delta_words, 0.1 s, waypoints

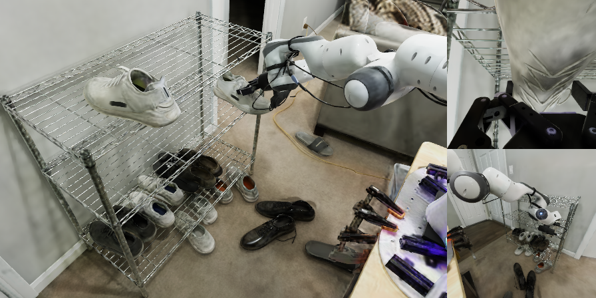R 101 716 1156, -67 55 50, -59 0 -81, 79. Camera 647, 1 69 73, 100 -2 0

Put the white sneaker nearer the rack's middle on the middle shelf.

R right 0 tipaway 0 close 41
